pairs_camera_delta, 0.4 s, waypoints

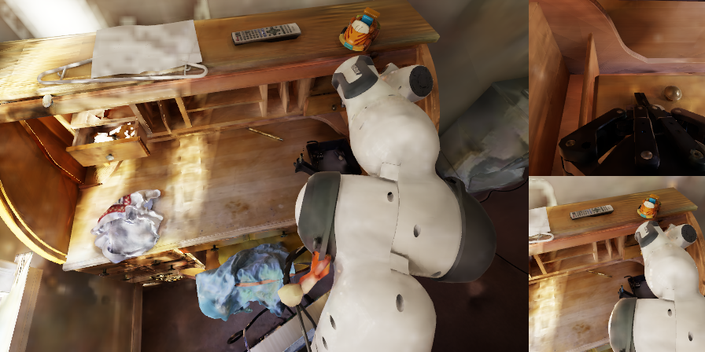R 298 -256 876, -14 -14 98, -98 17 -11, 0. Camera 1026, 0 -49 -87

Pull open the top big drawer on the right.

position x=+20 y=+58 z=-25 rotation rx=-1.3 ry=-0.2 rz=+0.4 grip=+15
